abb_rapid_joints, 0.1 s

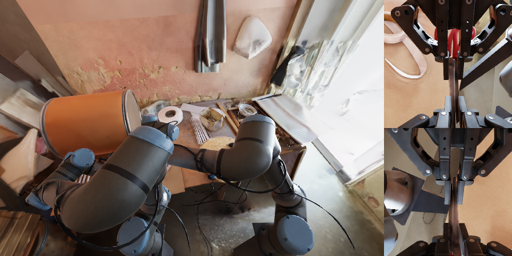R joints -25 -126 -74 -76 123 -48, 284 332 150, -52 17 -84, 81 40 -42, 15. L joints -21 -81 -129 -105 73 129, 258 379 147, 3 -76 -65, -81 -40 43, 12. Camera -104 74 911, 69 0 -72, -1 -100 -1
T_ROB_R: MoveAbsJ [-25.0,-126.1,-73.5,-76.3,122.6,-48.5], vmax, fine, tool0;
T_ROB_R: g_MoveTo 15.2;
T_ROB_L: MoveAbsJ [-21.5,-81.4,-128.9,-105.0,72.6,129.4], vmax, fine, tool0;
T_ROB_L: g_MoveTo 11.6;

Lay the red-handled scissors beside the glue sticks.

T_ROB_R: g_MoveTo 37.7;
T_ROB_L: MoveAbsJ [-21.5,-81.4,-128.9,-105.1,72.6,129.4], vmax, fine, tool0;
T_ROB_L: g_MoveTo 0.0;
